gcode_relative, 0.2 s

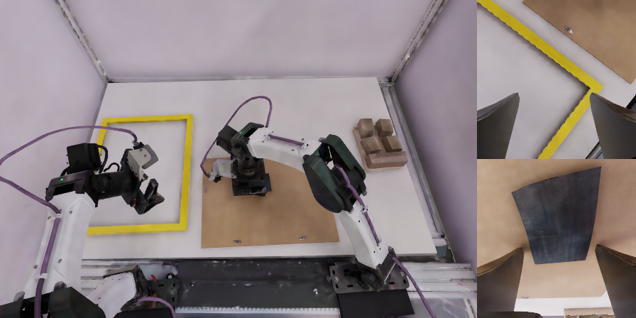R 309 -45 17, -1 -1 -100, 100 1 -1, 84. L 248 256 158, 43 -62 -65, -81 -58 1, 82. Camera -98 30 856, 51 -1 -86, -7 -100 -3

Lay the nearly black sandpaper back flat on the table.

T1 G91 G1 X0.3 Y-0.1 Z0.9 A-0.1 B-0.2 C0.0 S84.6
T2 G91 G1 X0.0 Y0.0 Z0.0 A0.0 B0.0 C0.0 S82.5
